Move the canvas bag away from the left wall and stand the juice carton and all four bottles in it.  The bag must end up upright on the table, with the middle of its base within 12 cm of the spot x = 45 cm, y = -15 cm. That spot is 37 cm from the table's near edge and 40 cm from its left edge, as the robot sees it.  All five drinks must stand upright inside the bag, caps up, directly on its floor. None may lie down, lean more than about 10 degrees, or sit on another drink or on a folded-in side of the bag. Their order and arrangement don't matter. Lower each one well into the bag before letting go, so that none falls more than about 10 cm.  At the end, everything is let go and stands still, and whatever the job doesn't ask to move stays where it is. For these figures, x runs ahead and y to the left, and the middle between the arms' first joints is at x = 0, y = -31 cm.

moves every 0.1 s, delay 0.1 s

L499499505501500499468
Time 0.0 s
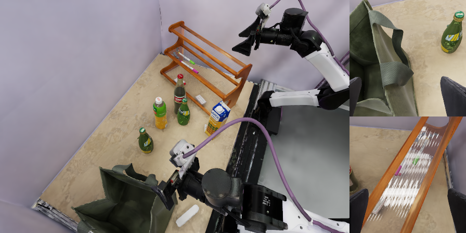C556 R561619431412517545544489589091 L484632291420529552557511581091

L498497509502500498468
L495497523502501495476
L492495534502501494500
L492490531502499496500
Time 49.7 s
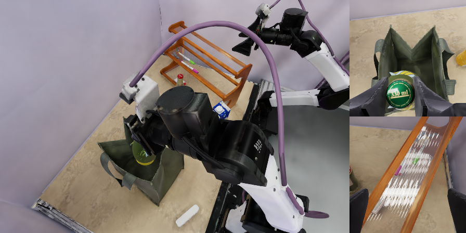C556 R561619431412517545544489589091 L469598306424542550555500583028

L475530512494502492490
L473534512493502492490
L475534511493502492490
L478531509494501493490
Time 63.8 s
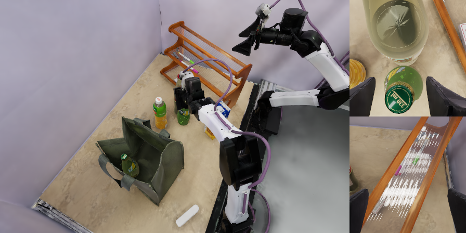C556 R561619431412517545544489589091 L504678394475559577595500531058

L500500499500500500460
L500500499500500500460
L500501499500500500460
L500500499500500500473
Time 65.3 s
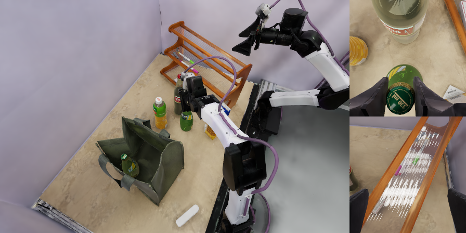C556 R561619431412517545544489589091 L507673385476567570595500532029

L503418466511495504490
L503424469511495503490
L502431479512496504490
L502431473512495504490
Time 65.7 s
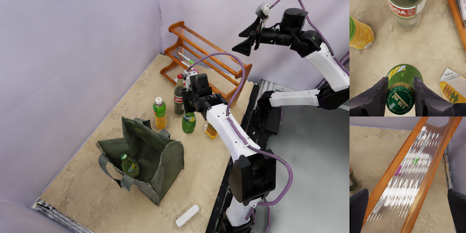C556 R561619431412517545544489589091 L509664376475568569594501534029

L502431462509494503490
L502437465509495503490
L501424458511493504490
L497432473513494505490
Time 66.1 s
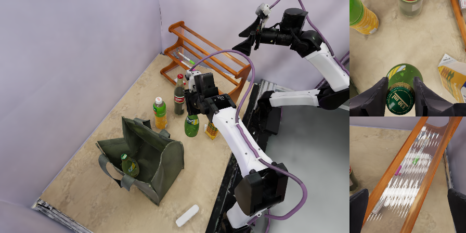C556 R561619431412517545544489589091 L511656367474570567593501536029

L495426468513492505490
L490417470515490506490
L490427476514491506490
L487417476518490508490
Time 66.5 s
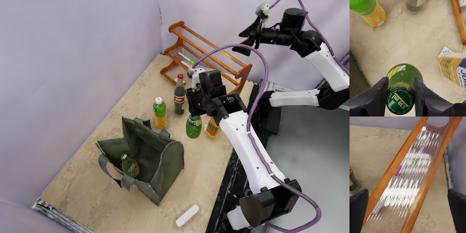C556 R561619431412517545544489589091 L512645360470568567592501539029

L485411474520489509490
L487424477517491508490
L486415474520490510490
L486413469520489510490
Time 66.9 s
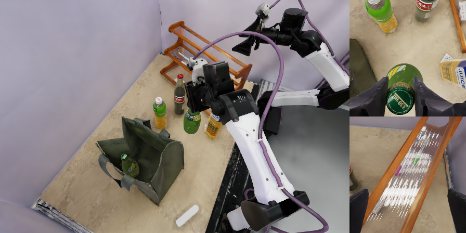C556 R561619431412517545544489589091 L509630355463561570589502545029

L490426473517490509490
L489418468519489510490
L488423471518489510490
L488422469518489510490
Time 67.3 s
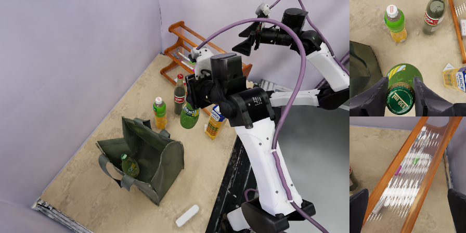C556 R561619431412517545544489589091 L507615349456553572586502551029

L486430475517489510490
L486445483515490508490
L488464490510493506490
L490475495508495504490
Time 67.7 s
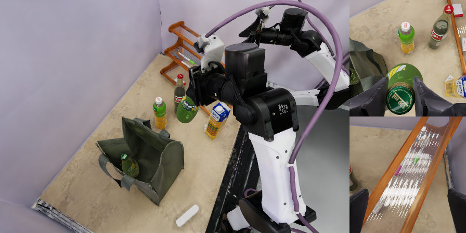C556 R561619431412517545544489589091 L505600342448543574583502556029

L492477496509496504490
L493474497510496505490
L493469497512496506490
L493468497513496506490
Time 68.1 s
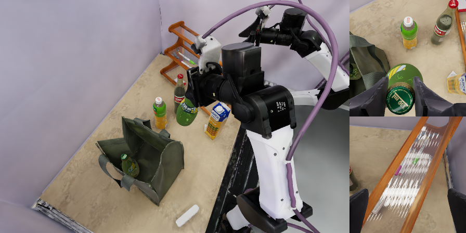C556 R561619431412517545544489589091 L505601342448547572582503557029

L494469498513496506490
L495471499512497505490
L497473500511498505490
L499477500510499504490
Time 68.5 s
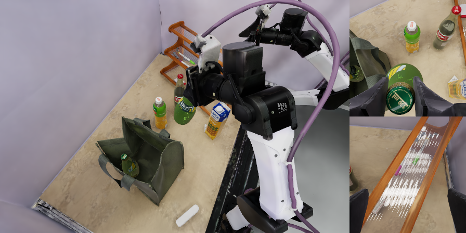C556 R561619431412517545544489589091 L503599341445543572580503559029

L500483500507500503490
L500490501504500501490
L499499503
L499505505
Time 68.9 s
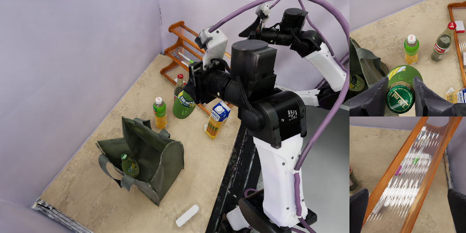C556 R561619431412517545544489589091 L503592340443534575580501560029

L498509506497501499490
L499511506497501498490
L499511506497501498490
L499510506497501499490
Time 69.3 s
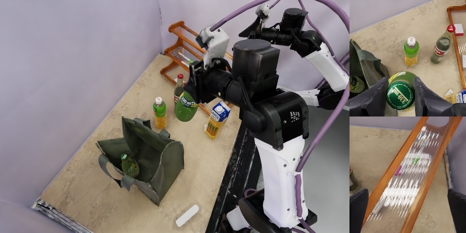C556 R561619431412517545544489589091 L503591339443533575579500561028

L499510506497501499490
L500508505
L500503503
hold
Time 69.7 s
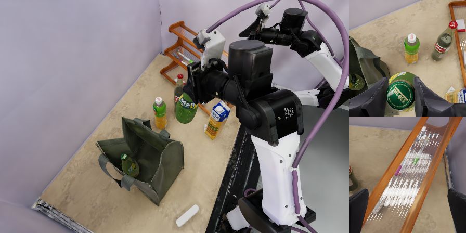C556 R561619431412517545544489589091 L503594341443536574579501561028

L502497500
L502497500
L502497499
L502498499
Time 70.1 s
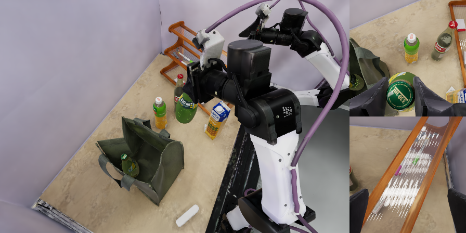C556 R561619431412517545544489589091 L503594341443536574580501561028

L502498499
L502499499
L502499499
L498499496
L495499493500499500490
L486499484500496500490
L477499476500493500490
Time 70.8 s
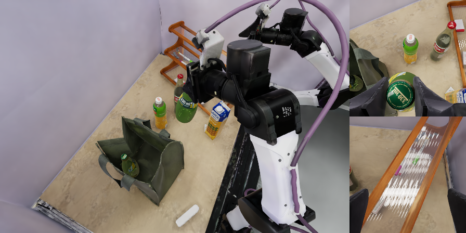C556 R561619431412517545544489589091 L502594341444536574580500560028

L470498467500491501490
L468497462500491501490
L473495464500492502490
L474494465501493502490
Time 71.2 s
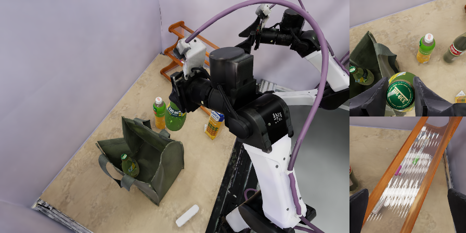C556 R561619431412517545544489589091 L491595333436537567572500569028

L474496467500494502490
L473498468500494501490
L471497468499494501490
L471497469499494501490
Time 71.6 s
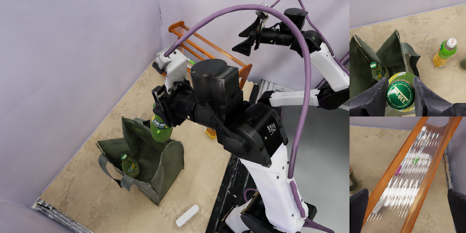C556 R561619431412517545544489589091 L481595322429537560564499577028

L479497478500497501490
L481501485499498500490
L483505492498500499490
L481515502496501496490
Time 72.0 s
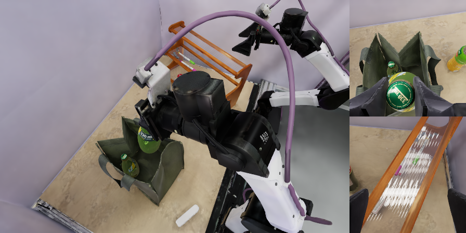C556 R561619431412517545544489589091 L474594313424536554558500582028

L478524508494501493490
L478531515493501491490
L480536517492502490490
L486534514492501490490
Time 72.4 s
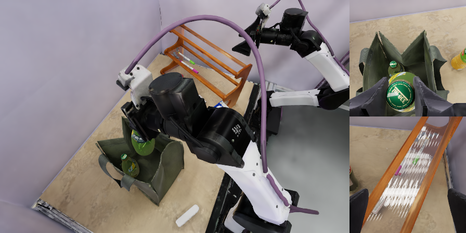C556 R561619431412517545544489589091 L466601316426543552557500582028

L489535513492501490490
L490538512492501490490
L492535511493501491490
L493542510494500492490
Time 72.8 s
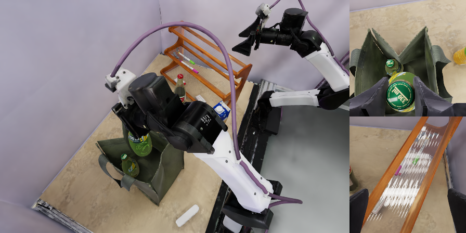C556 R561619431412517545544489589091 L461611321431552550558499581028

L492548511495500493490
L494544509496500495490
L499535506
L501522504501499503490
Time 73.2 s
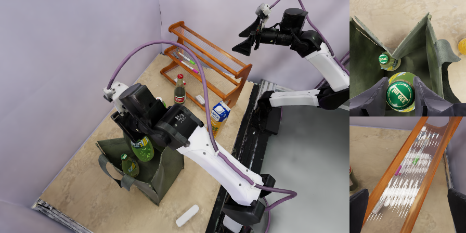C556 R561619431412517545544489589091 L457629325437563546559499581028

L503511502503499506490
L503514502503499505490
L501520502502499504490
L501518501502498503490
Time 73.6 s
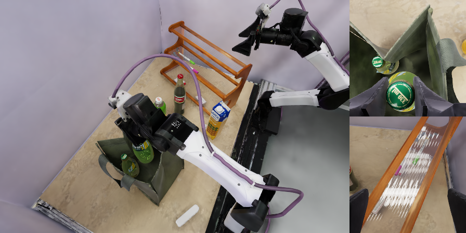C556 R561619431412517545544489589091 L456639327437561547560500580028

L500524503
L500526504
L501518503501499502490
L501519505
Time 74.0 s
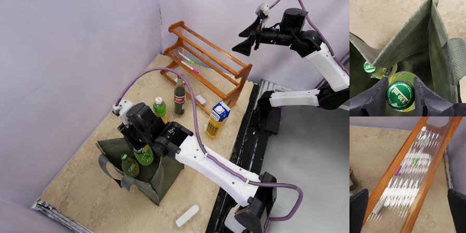C556 R561619431412517545544489589091 L455650329436561547559500580028

L499519508501498503490
L497525512502498503490
L497531513
L495530513
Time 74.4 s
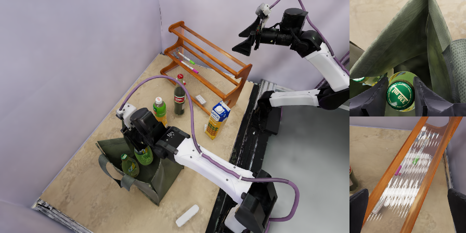C556 R561619431412517545544489589091 L454659332435559548560500580028

L491530514
L490532513
L493533510498498498490
L497526506498498498490
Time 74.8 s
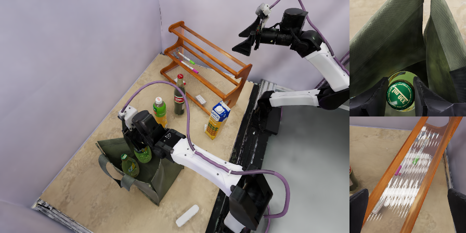C556 R561619431412517545544489589091 L452666337434557549560500580028

L498522503498498498490
L499518502
L499516501
L500517500498498499490
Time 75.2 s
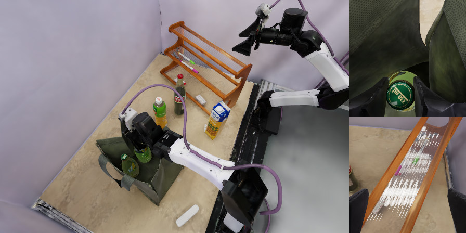C556 R561619431412517545544489589091 L451671339434557549560499580028

L500518499497498498490
L501518498497498498490
L501518499497498498490
L501519498497498498490
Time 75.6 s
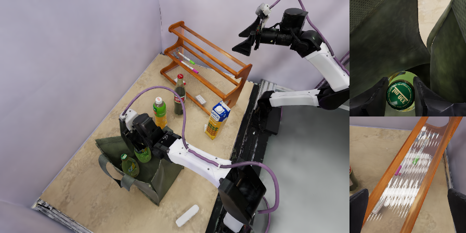C556 R561619431412517545544489589091 L451674340434557549560499580028

L502517498497498498490
L502514498497498498490
L502511497497498498490
L502510497497499498490
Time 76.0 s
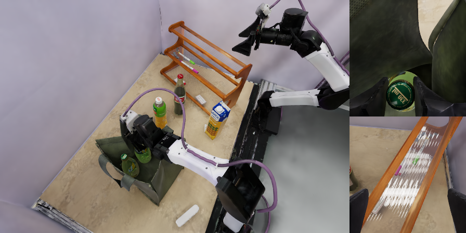C556 R561619431412517545544489589091 L451676340434557549559500580028

L502510497497499497490
L502510497497499497490
L502509497497499498490
L502508497497499498490
L502508497497499498490
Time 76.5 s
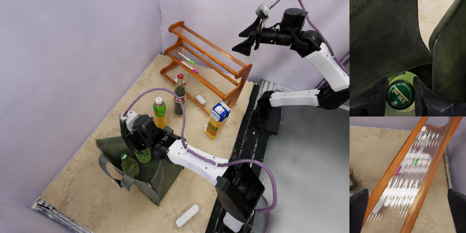C556 R561619431412517545544489589091 L450676340434557549559500581028

L502508497498499497490
L502508497498499497490
L502508497498500497490
L502508497498500498490
L502507497498500498490
L503507497498500498490
L502507497498500498490
L503507497498500498490
L503507498498500498490
L503507498498500498490
L502507497498500498490
L502507497
L502506498
L503506498
L503506498
L502506498
L502506498
L502506498498500498515
L502506498498500498515
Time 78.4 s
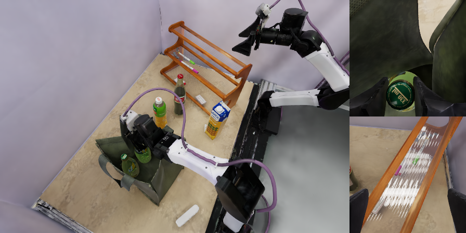C556 R561619431412517545544489589091 L450676340433557548559500581028

L502506498498500498515
L502499500
L500489502503501502500
L499487503504501503500
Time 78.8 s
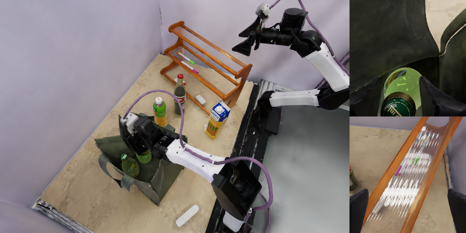C556 R561619431412517545544489589091 L451681339435562545558501582042

L499487503503501503500
L500481503503501503500
L501476503503501503500
L502459500503501502500
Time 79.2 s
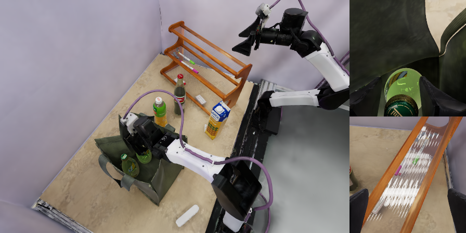C556 R561619431412517545544489589091 L451681339435562545558501582042

L503444499503501502500
L504426499503500503500
L507417497503501502500
L511419494
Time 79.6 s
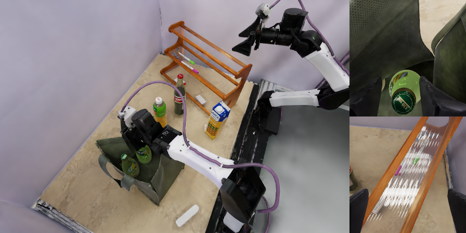C556 R561619431412517545544489589091 L451667339434559546558501582043

L513425492
L516443492498501497500
L517458492497501495500
L526479499496502494540
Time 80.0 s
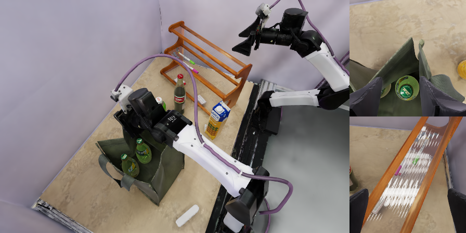C556 R561619431412517545544489589091 L452639339431553549558500582043

L535490505495503494540
L530501507496502494537
L533501507497502496510
L534493505500501499506
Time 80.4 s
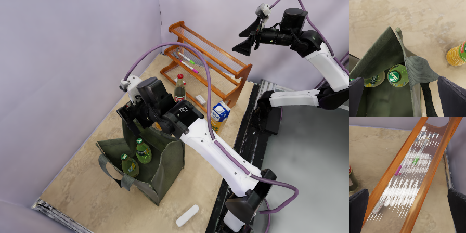C556 R561619431412517545544489589091 L461636341436558551563501578087

L540488505
L533489503
L534496503501500500500
L532504503500499500500
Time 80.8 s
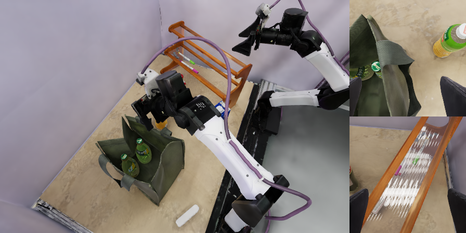C556 R561619431412517545544489589091 L473632345438556554566501575090

L538510506499500499500
L530505506
L529502507502499501500
L529503505502498501500
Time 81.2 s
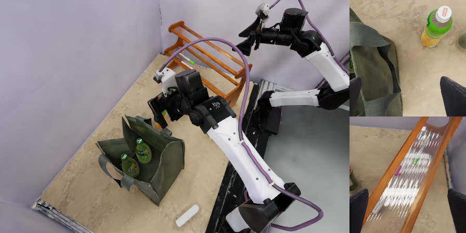C556 R561619431412517545544489589091 L485634348441558556569501572090

L535507507502499501500
L527502508503499501500
L526502508504499502500
L526502509504498502500
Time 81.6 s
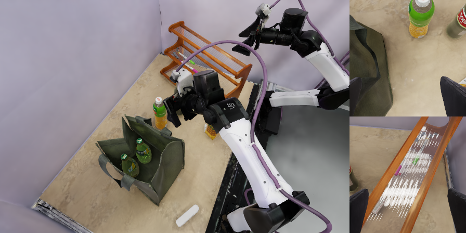C556 R561619431412517545544489589091 L496636350443558558572502569090

L533506511504499502500
L526502510504499502500
L524503509504498502500
L525503509504497502500
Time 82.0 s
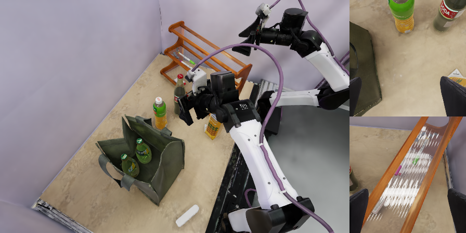C556 R561619431412517545544489589091 L507639353445557561575502566090

L533505511504498502500
L526504509504498501500
L524504509504497501500
L524505509504497501500
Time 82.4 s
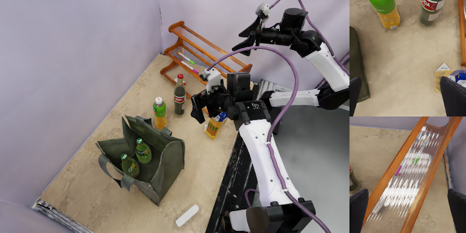C556 R561619431412517545544489589091 L518641356447556563578503563090

L532507511504498502500
L526507509503499501500
L524510510503498501500
L524511511503497501500
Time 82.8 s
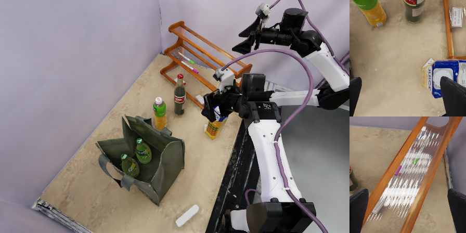C556 R561619431412517545544489589091 L529642359449554567580502560090

L530515513502498502500
L527515512
L519518512500497502500
L512518511500496502500
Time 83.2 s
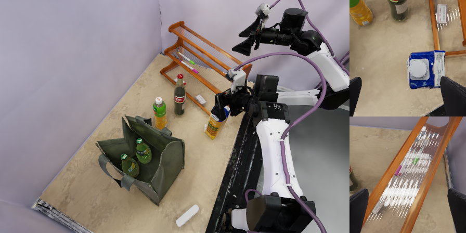C556 R561619431412517545544489589091 L540644362451552569582501557090

L511518511501496502500
L512517510501497501500
L510516510
L505513508501497501500
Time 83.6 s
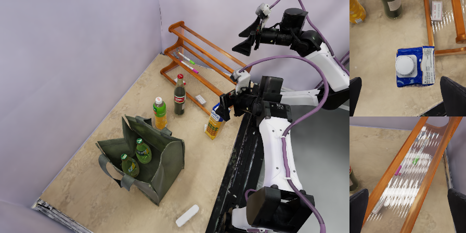C556 R561619431412517545544489589091 L544647364451552570582501557090

L502513508500497502500
L500514507500498502500
L499515508
L499517509
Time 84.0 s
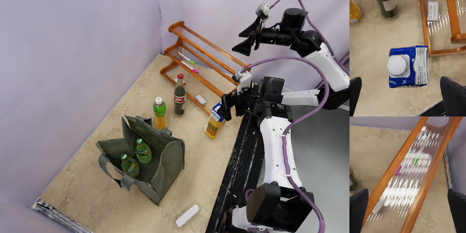C556 R561619431412517545544489589091 L546648365451551571582500557090

L499516509
L498513508
L498511505
L498510503
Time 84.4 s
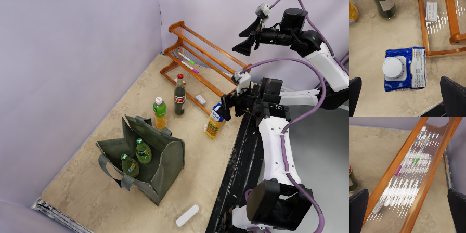C556 R561619431412517545544489589091 L546650367451551571582500557090

L497509503
L497510502499498502500
L498509502
L498506501
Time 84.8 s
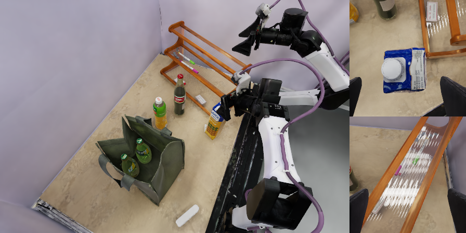C556 R561619431412517545544489589091 L546652367450551570582500558090

L499501501
hold
hold
hold
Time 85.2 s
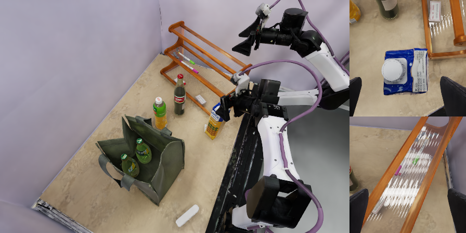C556 R561619431412517545544489589091 L545653367449550570581502559090

hold
L500503501
L500508503
L498520507500499500500
L496528510
L495525509
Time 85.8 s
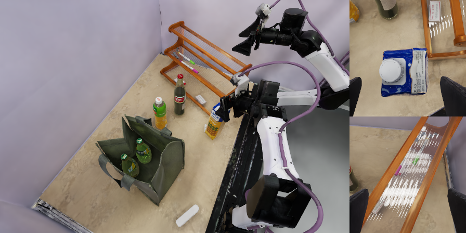C556 R561619431412517545544489589091 L545656368449550570581502559090

L495522510
L493515510
L491514510
L491515509
